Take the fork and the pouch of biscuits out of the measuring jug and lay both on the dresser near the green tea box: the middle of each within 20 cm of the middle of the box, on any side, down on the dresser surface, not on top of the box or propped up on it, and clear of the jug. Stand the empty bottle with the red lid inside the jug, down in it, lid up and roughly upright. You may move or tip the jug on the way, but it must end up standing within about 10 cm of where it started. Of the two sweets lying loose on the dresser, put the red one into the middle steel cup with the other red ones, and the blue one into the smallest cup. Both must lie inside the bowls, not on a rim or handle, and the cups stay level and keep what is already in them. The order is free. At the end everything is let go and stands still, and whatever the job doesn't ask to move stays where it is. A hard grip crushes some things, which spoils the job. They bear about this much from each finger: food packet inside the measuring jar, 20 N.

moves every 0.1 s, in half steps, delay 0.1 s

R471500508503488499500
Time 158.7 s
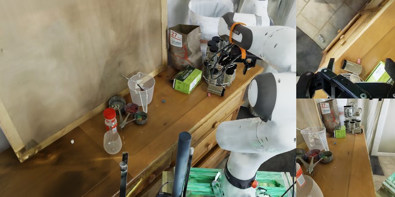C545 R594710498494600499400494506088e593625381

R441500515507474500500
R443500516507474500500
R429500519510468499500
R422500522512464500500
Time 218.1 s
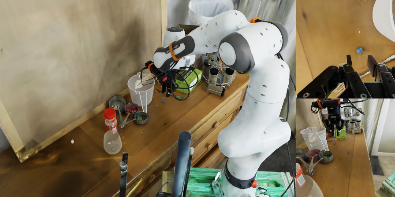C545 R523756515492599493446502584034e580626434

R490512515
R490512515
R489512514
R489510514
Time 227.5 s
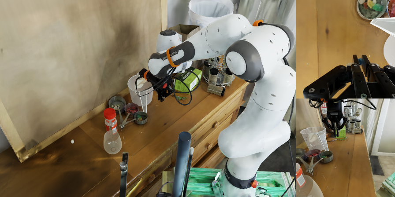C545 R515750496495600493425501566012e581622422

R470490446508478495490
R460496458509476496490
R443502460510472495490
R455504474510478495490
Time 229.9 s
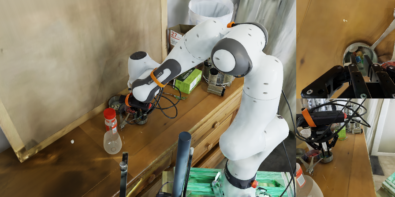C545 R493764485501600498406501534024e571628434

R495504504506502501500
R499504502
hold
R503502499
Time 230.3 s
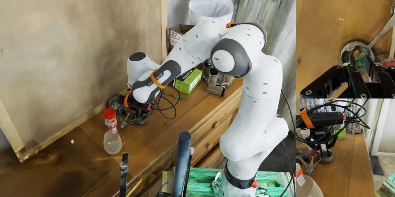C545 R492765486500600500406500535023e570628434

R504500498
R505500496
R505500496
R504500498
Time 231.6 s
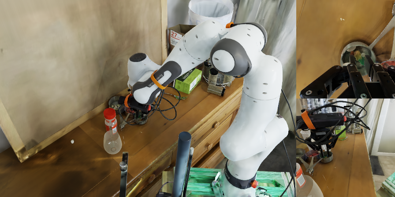C545 R493765486500600500406500535023e571628434

hold
hold
hold
hold
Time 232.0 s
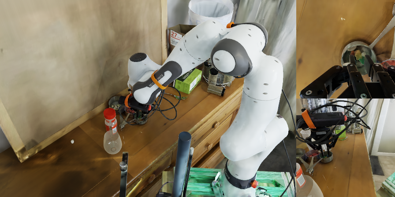C545 R493765486500600501406500535023e571627433

R498472499
R498444499
R482412491
R466388479
R440382467
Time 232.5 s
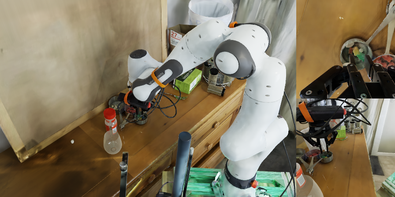C545 R492756486499600502407499536023e573626429

R422386458
R409398453494498499540
R401410450494500499540
R394420450492502497540
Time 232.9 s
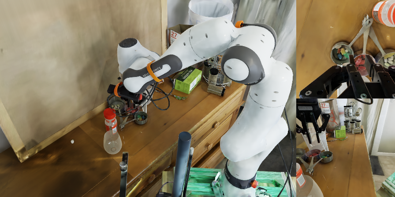C545 R482742481499600504406498534029e574624423

R390428450492502497540
R404456461492502497538
R423482473492502497530
R442504487493500496521
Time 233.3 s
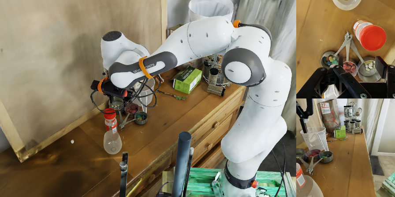C545 R468729472498600503406497535068e572624422

R455512496493500496513
R462512497493500496500
R464508497494500494500
R465506495496500495500
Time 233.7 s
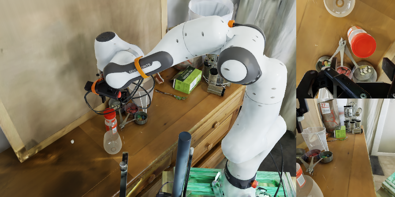C545 R464731471498600502406498534081e569626425

R464504494496502495500
R468506494496502495500
R473506497496500495500
R478506501496500495500
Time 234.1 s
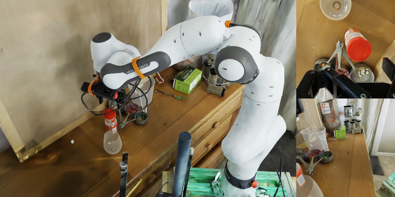C545 R461731470499600502406498535081e568626426

R485504502495500497500
R486504503
R486504503
R487504501
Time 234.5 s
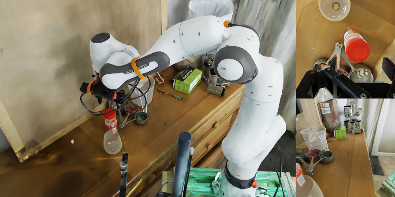C545 R461731470499600502406498535081e567627427

R487504501
R489504503
R493502500
hold
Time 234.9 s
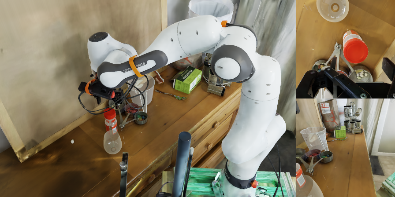C545 R459731470500600500406500535081e566628429

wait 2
R504498500
R504498500
R504498500
R504498500
R504498500
R504498500
R504498500
R504498500
R504498500
R504498500
R504500500
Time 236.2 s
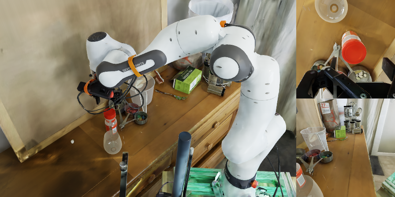C545 R459731470500600500406500535081e565628429

R504502500
R504502500
R504504500
R504502500
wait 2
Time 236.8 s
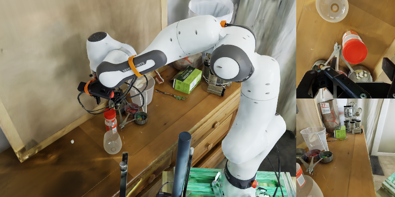C545 R459731470500600500406500535081e565628429

hold
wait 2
R499524497
R501548494
R501564494
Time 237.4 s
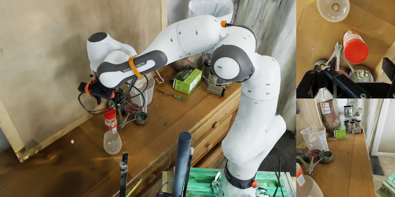C545 R460733470501600500406501535081e566628429

R495572497
R489562498
R486552500
R483534501
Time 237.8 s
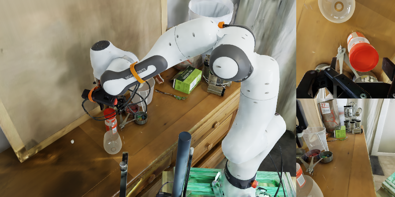C545 R462741469501600500406501535081e565628430

R480520502
R480512502
R480510502
R481510500501500503460
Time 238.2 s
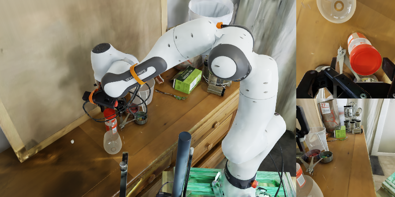C545 R462742469501600500406501535081e564629431

R481510500501500503460
R482510498499500502460
R486508500499500502460
R489504503500500500460
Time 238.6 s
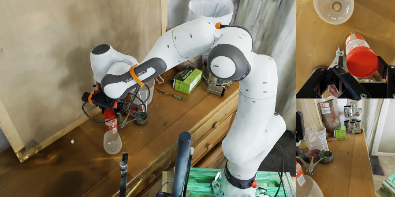C545 R461744469500600500406500535053e564629431

R493500503500500500460
R494500501500500500460
R497500501498500499460
hold
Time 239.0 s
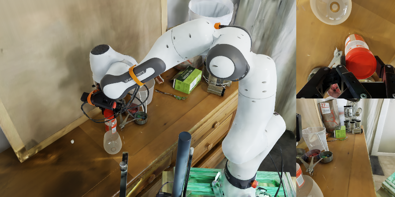C545 R460743469500600501406500535052e563630432

hold
hold
R504500498
R504482498
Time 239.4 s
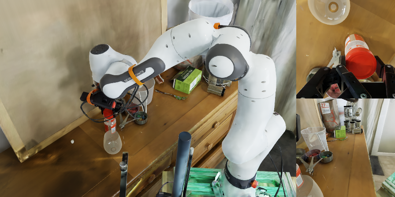C545 R459743470500600500406499535052e563630432

R504462498
R504436498
R502416497
R506426494
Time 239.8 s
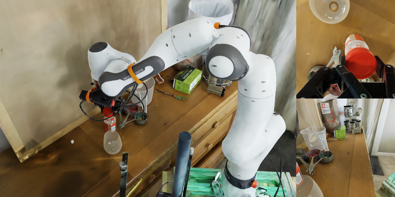C545 R459739471501600501406501535052e563630432

R507444488
R510466487
R511478486
R510484487
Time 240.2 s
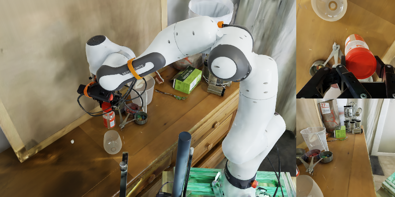C545 R459734471501600502407500536052e564629430

R510484487
R509484489
R510486492
R509492496
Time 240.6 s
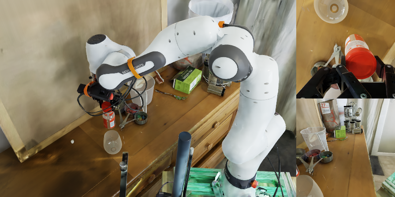C545 R459733469501600500406501535052e565628429

R508498498
R509504501
R506506501
R502506501
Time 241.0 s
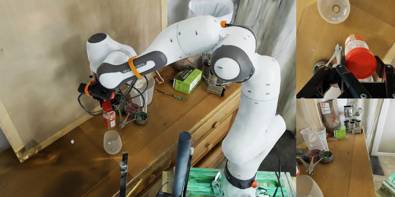C545 R460732469501600500406501535052e566628428

R497504501
R494500501
R494500501
R494500501
R493500503
R496500502
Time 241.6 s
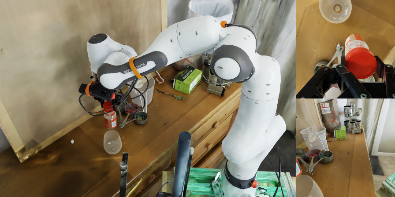C545 R460732469501600500406501535052e566628428

R496500502
hold
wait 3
R509474515
R520446532
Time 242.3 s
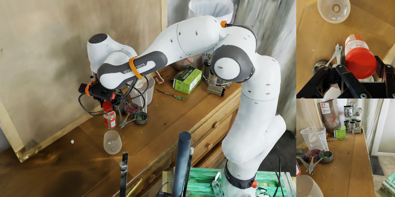C545 R460732469500600500406500535052e567627428

R540420560
R557402583
R562410586
R559424579
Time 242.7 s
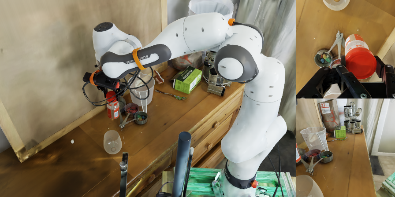C545 R466721481499600501406498535052e570626427

R554440569
R536460544
R536466544
R539466550
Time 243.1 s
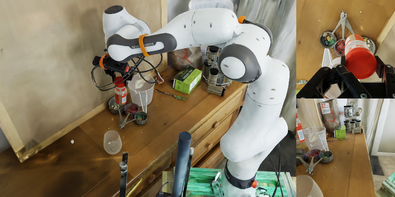C545 R473715490499600502406498535052e573625426

R546460562
R536466548
R538470552
R540474556
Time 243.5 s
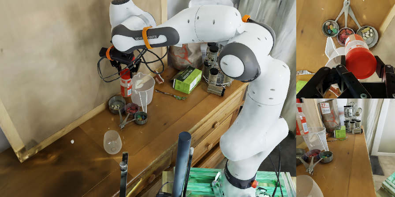C545 R479710500499600502406498535052e574625427

R549476566
R536480551
R537494554
R537506558
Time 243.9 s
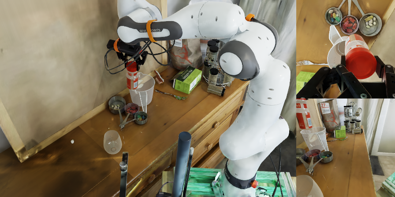C545 R485708508499600502406498535052e575625428

R542518569
R530516554
R520540548
R509560539
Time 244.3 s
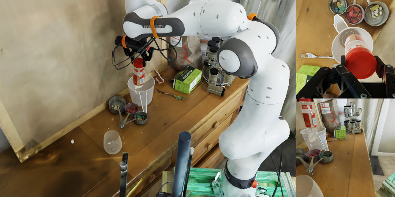C545 R493710516500600501407499535052e576626431

R507580538
R504596531
R505606522
R505602515
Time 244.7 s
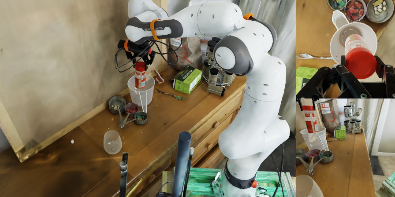C545 R493722520499600499407499536052e575627435

R504580509
R505566508
R504554509
R504548509
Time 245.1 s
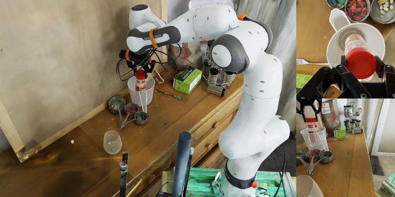C545 R493733520498600499406499535052e573629439

R504544509
R504540509
R502532508
R502530508
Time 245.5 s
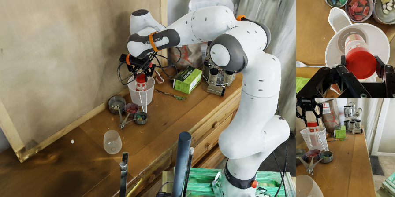C545 R493737520498600499406499535052e573630440

R502528508
R502528508
R502530508
R503526507
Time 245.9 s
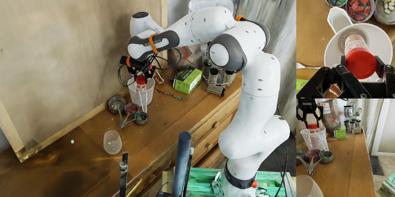C545 R493740520498600499406499534052e572630441

R503520507
R502516508
R500512507
R500512507
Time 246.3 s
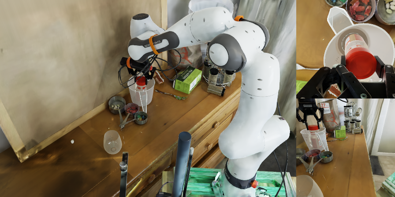C545 R494741520498600499406499534052e572630442

R499510506502502497518
R498508503501502498518
R496504502501502498518
R498500503500502500512
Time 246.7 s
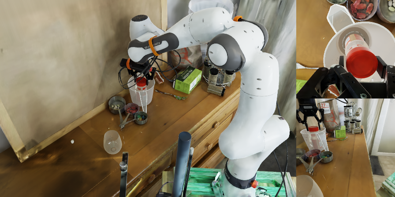C545 R494743521500600500406500535062e572631442

R496498502
R498496503
R499496502
hold
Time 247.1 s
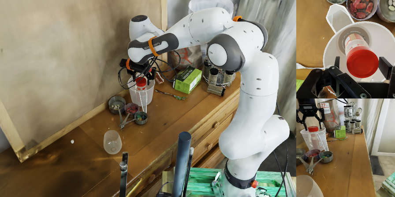C545 R494743521500600500406500535070e572631442

hold
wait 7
R499472497
R499442497
R499404497
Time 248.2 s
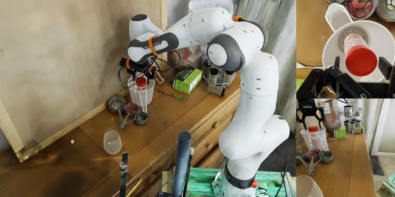C545 R493741522500600500407500536070e572630441

R501374494
R505358489500496500518
R506352487500496500518
R508396486500496500516
